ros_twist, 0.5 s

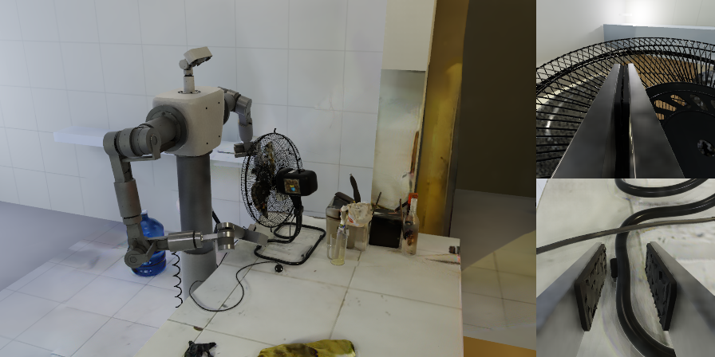R 280 20 48, 10 82 -57, 99 -13 -1, 27. L 222 184 323, 8 -81 58, -2 -58 -81, 0. Camera 941 -1678 998, -32 88 -34, 94 34 0

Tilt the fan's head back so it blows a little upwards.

right_twist: {linear: {x: -0.001, y: 0.057, z: -0.019}, angular: {x: 0.00, y: 0.00, z: 0.00}}
right_gripper: {position: 0.026}
left_twist: {linear: {x: -0.004, y: -0.002, z: -0.001}, angular: {x: 0.00, y: 0.00, z: 0.00}}
left_gripper: {position: 0.000}
